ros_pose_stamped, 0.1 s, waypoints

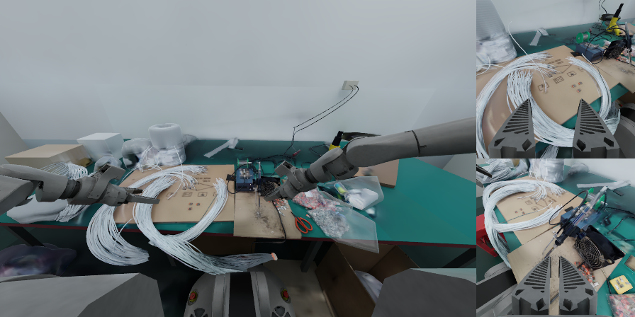R 350 -135 118, 40 45 -80, 77 -64 2, 20. L 333 420 144, 61 -36 -71, -50 -87 0, 119. Base. Camera -129 24 586, 88 -2 -47, -2 -100 1
right_pose: {position: {x: 0.3503, y: -0.1349, z: 0.1184}, orientation: {x: -0.858, y: -0.404, z: -0.291, w: 0.125}}
right_gripper: {position: 0.0205}
left_pose: {position: {x: 0.3327, y: 0.4195, z: 0.1437}, orientation: {x: 0.893, y: -0.238, z: 0.370, w: 0.101}}
left_gripper: {position: 0.1192}
base: {forward: 0.0000, left: 0.0000, turn_left: 0.000}

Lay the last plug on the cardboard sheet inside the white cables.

right_pose: {position: {x: 0.3567, y: -0.1406, z: 0.1143}, orientation: {x: -0.848, y: -0.429, z: -0.278, w: 0.138}}
right_gripper: {position: 0.0214}
left_pose: {position: {x: 0.3333, y: 0.4191, z: 0.1440}, orientation: {x: 0.893, y: -0.236, z: 0.371, w: 0.096}}
base: {forward: 0.0000, left: 0.0000, turn_left: -0.001}
